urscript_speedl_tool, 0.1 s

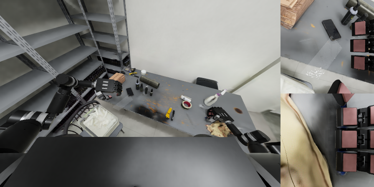R 774 860 336, -73 46 51, 69 46 57, 10, tips -20 94 158, -34 101 131, -37 120 107, -36 139 83. L -240 595 435, 42 69 -59, -66 -20 -72, 52, tips -23 -98 157, -27 -151 165, -32 -172 141, -32 -191 113. Base. Camera 867, 1 79 61, 100 -1 0

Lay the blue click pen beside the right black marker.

speedl(in_tool([-0.003, -0.005, 0.013, 0.05, -0.01, -0.03]), a=5) # right
rq_move(234) # right
set_thumb([0.000, 0.000, 0.000]) # right
set_index([0.000, 0.000, 0.000]) # right
set_middle([0.010, -0.004, -0.005]) # right
set_ring([0.000, 0.000, 0.000]) # right
speedl(in_tool([0.000, 0.000, 0.000, 0.00, 0.00, 0.00]), a=5) # left
rq_move(147) # left
set_thumb([0.000, 0.000, 0.000]) # left
set_index([0.000, 0.000, 0.000]) # left
set_middle([0.000, 0.000, 0.000]) # left
set_ring([0.000, 0.000, 0.000]) # left
set_base([0.000, 0.000, 0.00])
